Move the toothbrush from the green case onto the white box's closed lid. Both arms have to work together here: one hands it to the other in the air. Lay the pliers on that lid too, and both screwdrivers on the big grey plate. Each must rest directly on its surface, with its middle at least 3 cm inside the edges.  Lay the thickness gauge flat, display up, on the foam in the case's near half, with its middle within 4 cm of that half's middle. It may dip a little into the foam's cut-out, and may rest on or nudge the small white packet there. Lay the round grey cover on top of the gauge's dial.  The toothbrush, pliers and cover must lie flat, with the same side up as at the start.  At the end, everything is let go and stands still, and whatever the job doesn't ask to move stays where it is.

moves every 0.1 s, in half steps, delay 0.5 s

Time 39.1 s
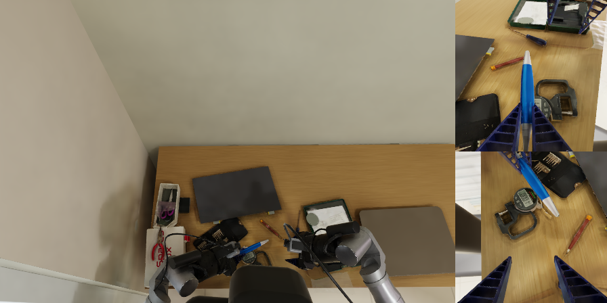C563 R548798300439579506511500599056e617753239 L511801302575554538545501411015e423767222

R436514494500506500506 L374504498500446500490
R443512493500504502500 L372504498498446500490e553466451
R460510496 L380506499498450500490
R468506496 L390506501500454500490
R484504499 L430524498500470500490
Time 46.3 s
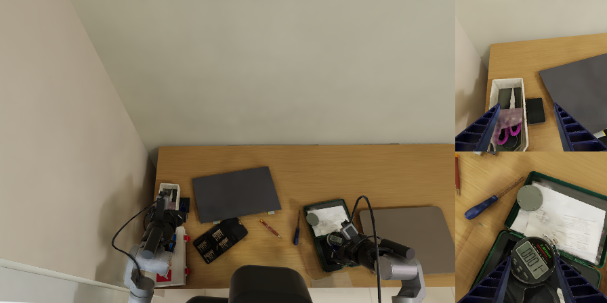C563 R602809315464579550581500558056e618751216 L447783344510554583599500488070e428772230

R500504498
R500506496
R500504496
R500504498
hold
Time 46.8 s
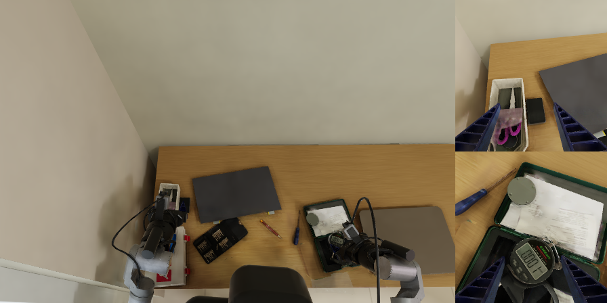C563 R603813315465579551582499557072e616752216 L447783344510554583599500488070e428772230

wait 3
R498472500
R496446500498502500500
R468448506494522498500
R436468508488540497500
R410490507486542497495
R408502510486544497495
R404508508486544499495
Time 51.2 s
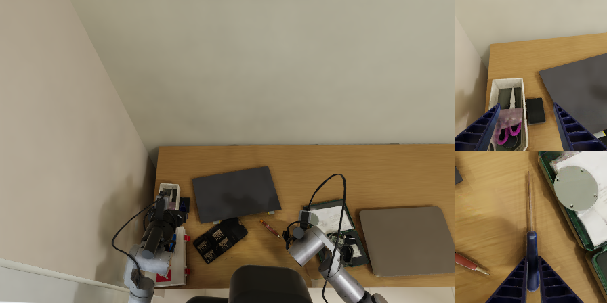C563 R567821319508593536597500477015e602764250 L447783344510554583599500488070e428772230

hold
hold
hold
hold
hold
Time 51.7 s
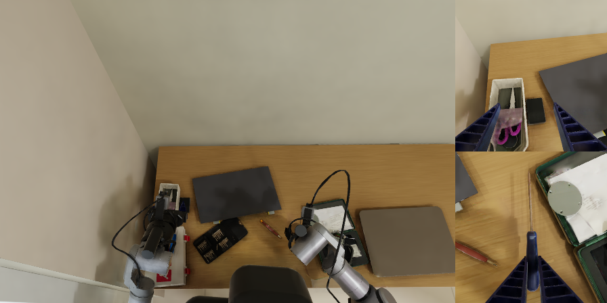C563 R568813320508593536597500477015e604761254 L447783344510554583599500488070e428772230

R479500521
R460498542
R442498564
R434498576e445480587
R427498581e441470590
R429496582
R425498581
R429498582
R442510568
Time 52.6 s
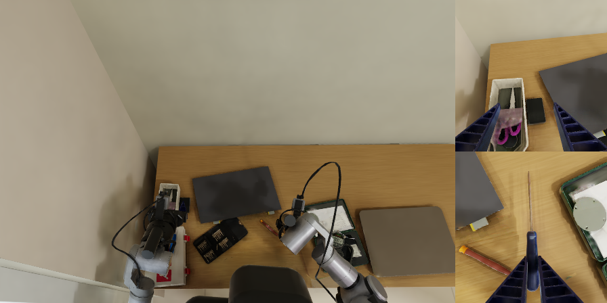C563 R558812330508593537597501477015e596760264 L447783344510554583599500488070e428772230

R457522551
R481532523e473480520
R496536506e494490508
R508524502500500496517
R504508498498500498517
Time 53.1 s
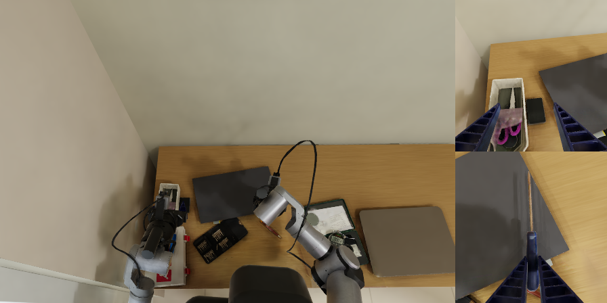C563 R538811351507593537597501477015e578753282 L447783344510554583599500488070e428772230

R500500500500500500513
hold
hold
hold
hold
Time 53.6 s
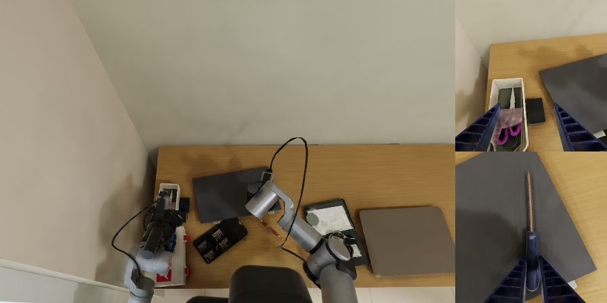C563 R535817356508593537597500477024e572750286 L447783344510554583599500488070e428772230

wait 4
R500474498
R500448496500498500500
R505446482504476502506
R510460461506456502506
R517486447506450502509
R511500447508448502506
R515510443506448502509e585500455
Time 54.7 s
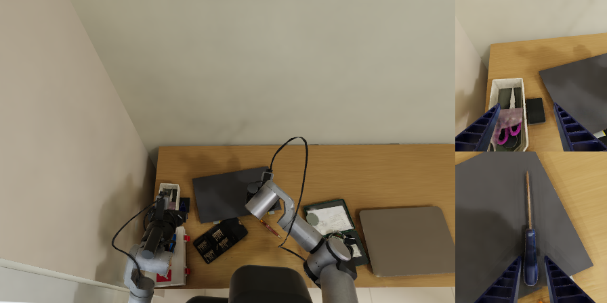C563 R535814355509593536597500477031e574750286 L447783344510554583599500488070e428772230

R513508443506448502506e581494453
R517506445506448502509
R513508443506448504506
R517506447506452502508
R515506447506454502506
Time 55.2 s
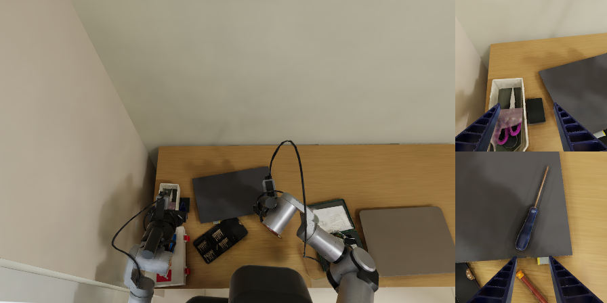C563 R537808345491590542598502518043e591751279 L447783344510554583599500488070e428772230

R512504459504464502506
R510504469502474500500
R505500486502486500500
R504502494
hold
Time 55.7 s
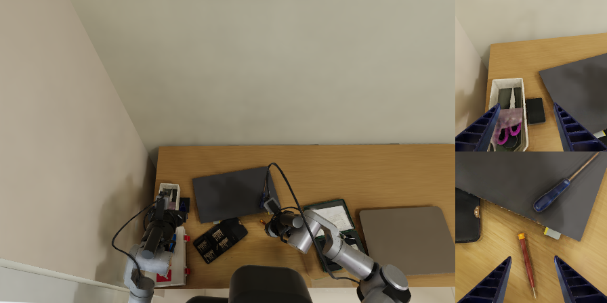C563 R541810331470587538579501562057e609747267 L447783344510554583599500488070e428772230

hold
hold
R496514502500500500482
R492530504500500500482
R492542504498498500473
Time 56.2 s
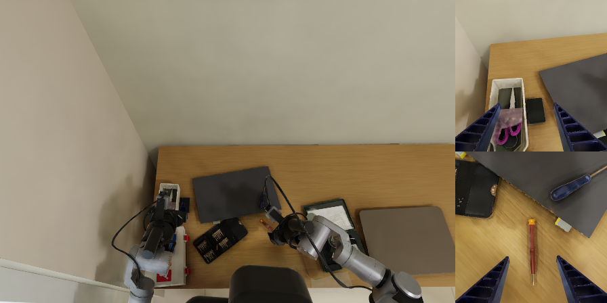C563 R542810326463587534568500574061e615745262 L447783344510554583599500488070e428772230

R494546504498498500481
R498544504500500500489
R500542500
R500526500
R500514498
R500504500500500500475
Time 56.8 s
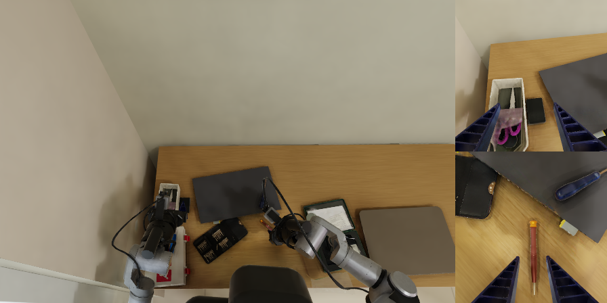C563 R541816327463586534567500574031e613747262 L447783344510554583599500488070e428772230

R500504500498500500475
R500502500500502500489
R502502500500502500491
R500502498498500500491
R500502498498500500491
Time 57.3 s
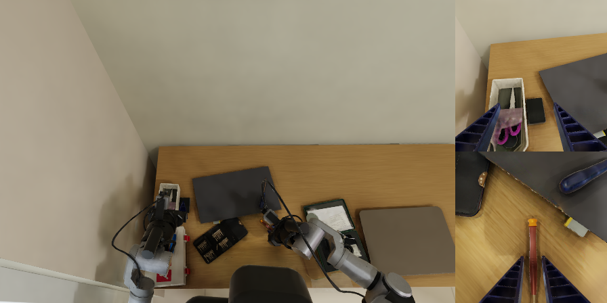C563 R540822327463586534567500574018e611750261 L447783344510554583599500488070e428772230

R502486500
R502468500
R500448504
R496438506
R496460506
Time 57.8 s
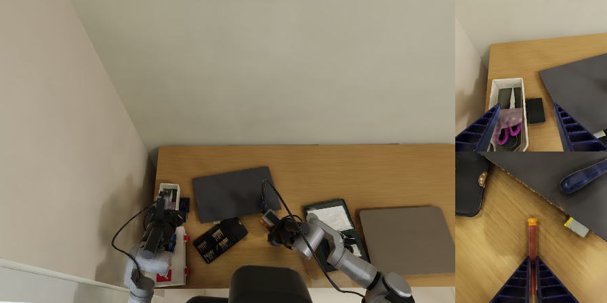C563 R540822327462586534567500574009e612749262 L447783344510554583599500488070e428772230

R496484506e498504498
Re498506496
R498496502
R500496504
R498496504
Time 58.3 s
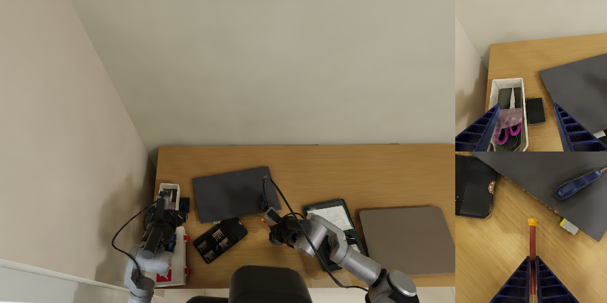C563 R541814327463587533567501574009e613747263 L447783344510554583599500488070e428772230

hold
hold
hold
hold
R477498519
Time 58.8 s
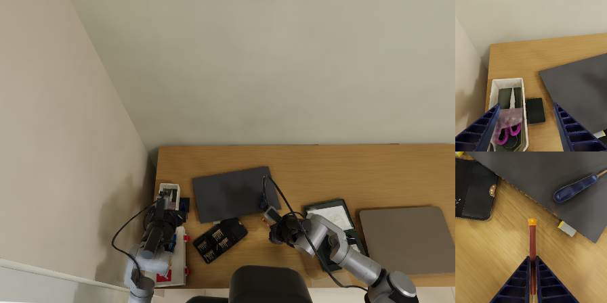C563 R541813327463587533567501574009e612747264 L447783344510554583599500488070e428772230

R456498541
R436498562
R424498575
R417496581
R419498581
R432510570
R443520560
R474534532e448508509
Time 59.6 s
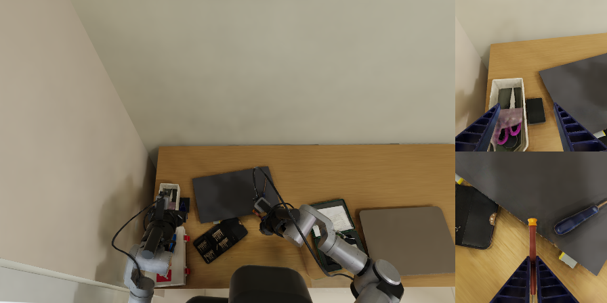C563 R530812337462586533567501574009e603749272 L447783344510554583599500488070e428772230

R494540508e476518493
R506530500500502498517
R504510498500500498517
R500502498500500500512
hold
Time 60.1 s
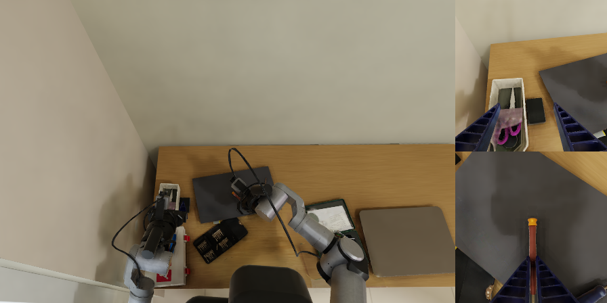C563 R511813354462586533567500575009e581748286 L447783344510554583599500488070e428772230

hold
hold
hold
hold
hold
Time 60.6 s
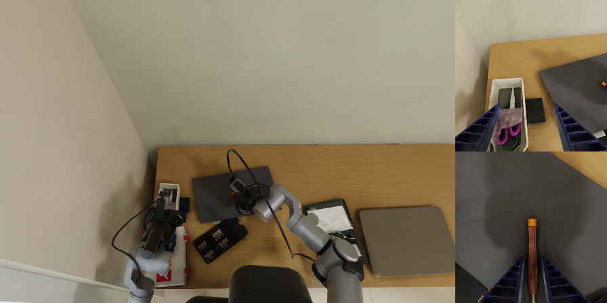C563 R511817355463587534567500574025e579749285 L447783344510554583599500488070e428772230

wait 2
R500476500
R502452500
R538446494502510502506
R573454482502518500506
R600482472500522500510
R602496470500524502507
R612508467500528500510
R606504468500528500507e562516434
R608504467500526500510e556512432
